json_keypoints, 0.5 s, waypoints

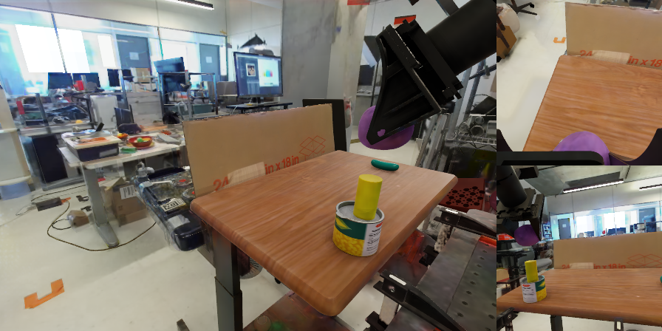R 404 108 175, 76 20 -62, 26 -97 0, 52. Camera 260 439 240, 75 -57 -33, -61 -80 -1
{"arm": {"points": [313.4, 84.5, 249.4, 394.9, 143.4, 174.5, 413.6, 73.4, 174.8]}}

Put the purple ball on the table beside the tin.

{"arm": {"points": [323.6, 29.0, 218.8, 412.4, 58.4, 141.9, 417.2, 27.0, 142.1]}}
